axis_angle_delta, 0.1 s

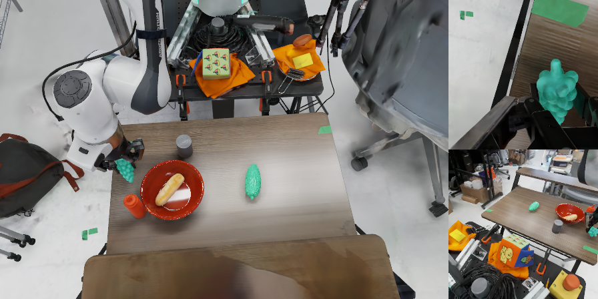R 581 -249 40, -1 1 -100, -34 94 1, 40. Camera 949 9 862, -45 0 -89, 1 100 0

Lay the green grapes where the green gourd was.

position: 0.2 -0.1 -1.5; rotation: -0.47 -0.88 -0.10 0.3; gripper: 0.1
